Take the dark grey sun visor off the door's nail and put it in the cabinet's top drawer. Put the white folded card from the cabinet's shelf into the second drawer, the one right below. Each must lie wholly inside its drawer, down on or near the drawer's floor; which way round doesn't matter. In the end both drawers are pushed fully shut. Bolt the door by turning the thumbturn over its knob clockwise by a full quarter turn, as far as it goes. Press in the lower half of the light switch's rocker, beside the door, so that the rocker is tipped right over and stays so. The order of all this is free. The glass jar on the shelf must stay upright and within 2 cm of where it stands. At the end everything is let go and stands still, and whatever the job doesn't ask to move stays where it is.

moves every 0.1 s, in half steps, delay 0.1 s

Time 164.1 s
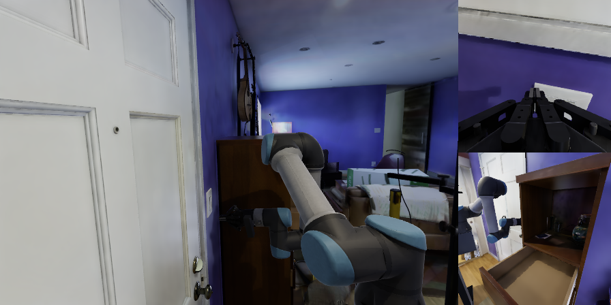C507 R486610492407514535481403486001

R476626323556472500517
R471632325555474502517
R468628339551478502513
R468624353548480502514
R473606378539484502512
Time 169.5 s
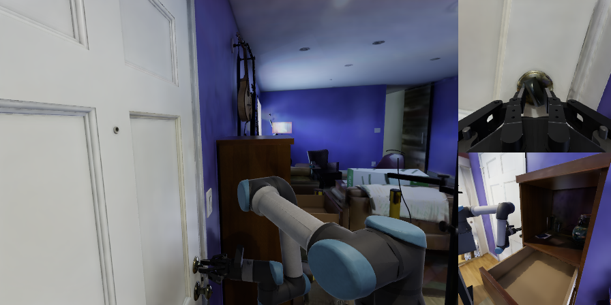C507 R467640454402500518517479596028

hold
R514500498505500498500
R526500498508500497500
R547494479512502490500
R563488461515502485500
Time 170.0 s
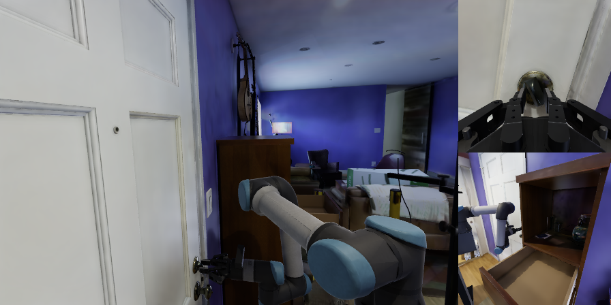C507 R469640454402500518517477596028

R553466415501504471500
R539446376487506460500
R520430344472508450500
R509420322463510445500
R502420308459508445500
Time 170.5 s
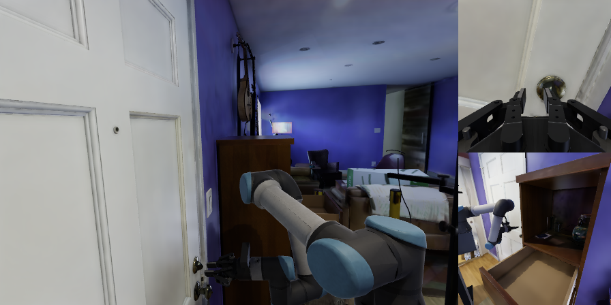C507 R475635440403516520516477596028

R500424300457508448500
R496432293460508459500
R494440290462508469500
R490450288466508483507
R486460288469510495507
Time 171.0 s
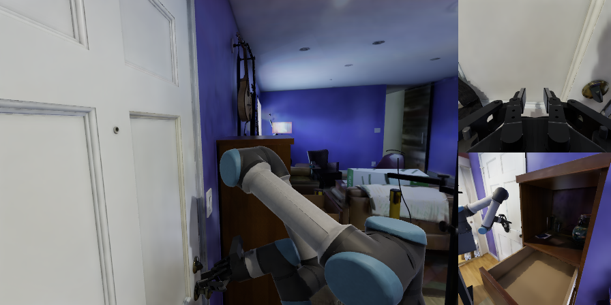C507 R474624410411542517517495599028

R480470287472510510512
R475480287476510524512
R471488285479510536511
R469494286480510544510
R471500298482510544509
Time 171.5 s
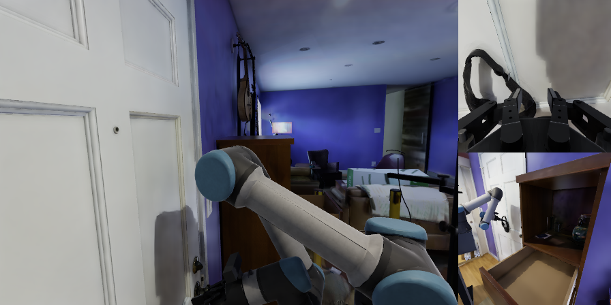C507 R470621378410540516521510597039

R473502313482510544508
R480502343485508537507
R484502370488506532506
R490502411491504522500
R494500443494502515500
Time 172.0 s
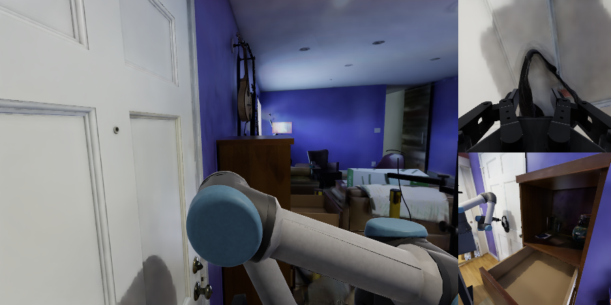C507 R466621352404522517522522595048

R496500469496502507500
R498500486
R499500493
hold
hold
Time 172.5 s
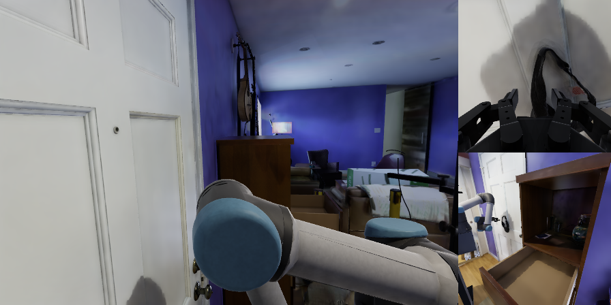C507 R465621347403518518522525594050

hold
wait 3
R488502505
R476504508
R454508515
R435510521
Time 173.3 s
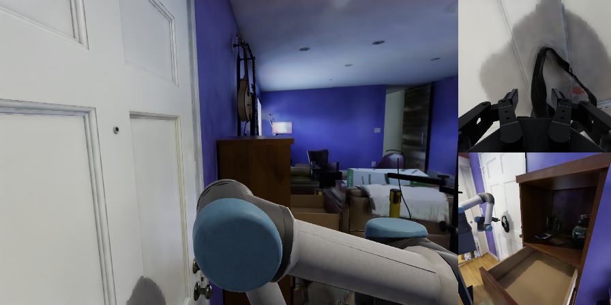C507 R464622347403518518522525594050

R425512522
R421510522501500503500
R429508520
R438506515
R451504513
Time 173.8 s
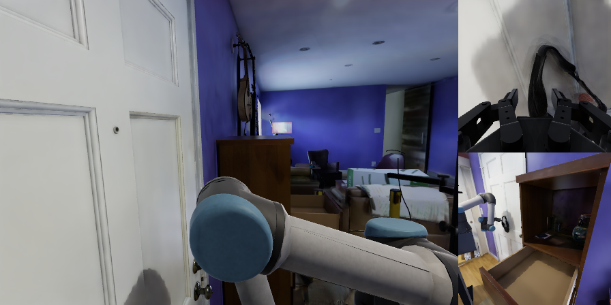C507 R454624350403518518522525594050

R461504509
R474502507500500500460
R482500504500500500460
R490500502500498500460
R495498502
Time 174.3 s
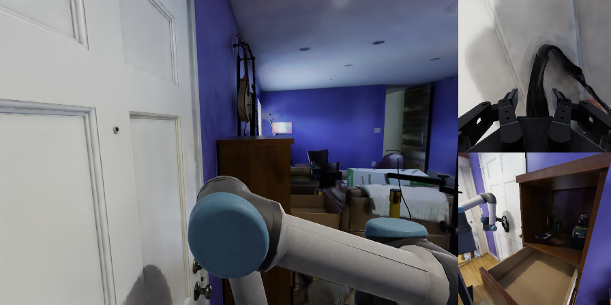C507 R449625351403518518522525594044

R497496501500500500462
R497496501500500500478
R497496501500500500490
R499496502502500501490
R499498502501500503492
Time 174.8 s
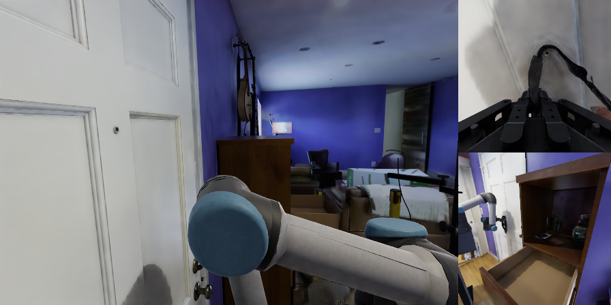C507 R448625351403518518522525594008

R500498500499500502492
R500500500499500502492
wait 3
R502504501
R502504501
hold
hold
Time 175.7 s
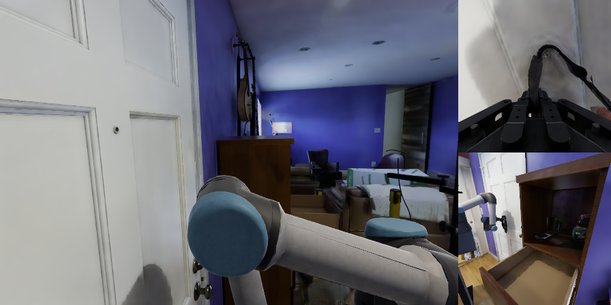C507 R448624351403517517521526594008

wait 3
R501494498
R503486499
R505474498
R508460497
R522446496
R537436494
R556434493
R572432492
